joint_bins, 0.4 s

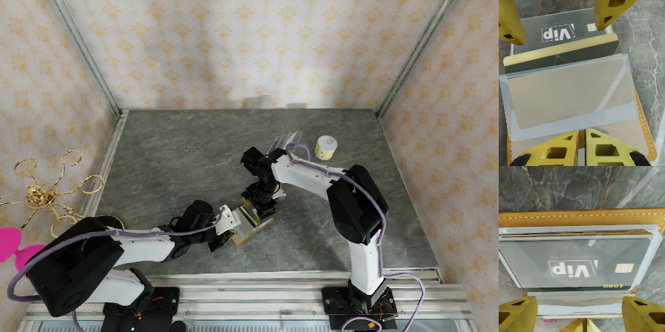R joints 41 118 86 -57 -18 96, 255 -8 33, -20 25 -95, -81 -58 2, 54. L joints -38 82 17 21 16 18, 204 57 17, 34 -67 -66, -90 -43 -2, 0. Camera -100 21 829, 56 -2 -83, 0 -100 2

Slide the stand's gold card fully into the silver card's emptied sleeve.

132 129 127 131 128 132 149 128 128 128 128 128 128 0
